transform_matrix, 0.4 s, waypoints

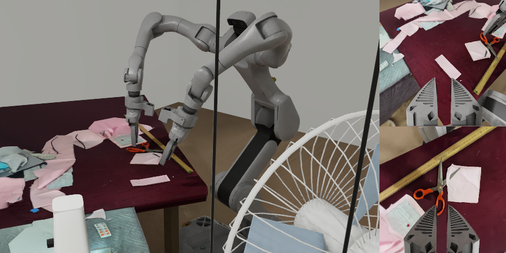R 398 -321 55, 2 -4 -100, 63 78 -2, 32. L 462 77 130, 24 -34 -91, -82 -57 0, 46. Base. Camera 1248 1398 828, -53 -78 -34, -82 57 0
right matrix: -0.778 0.627 0.021 0.398 0.626 0.778 -0.042 -0.321 -0.042 -0.019 -0.999 0.055; gripper: 0.032
left matrix: 0.520 -0.820 0.239 0.462 -0.745 -0.572 -0.343 0.077 0.418 0.001 -0.908 0.130; gripper: 0.046
base: 0.000 0.000 0.000

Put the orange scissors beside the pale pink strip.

right matrix: -0.713 0.701 -0.002 0.368 0.701 0.713 -0.001 -0.315 0.001 -0.002 -1.000 0.045; gripper: 0.033
left matrix: 0.520 -0.820 0.241 0.462 -0.742 -0.573 -0.349 0.078 0.424 0.003 -0.905 0.130; gripper: 0.048
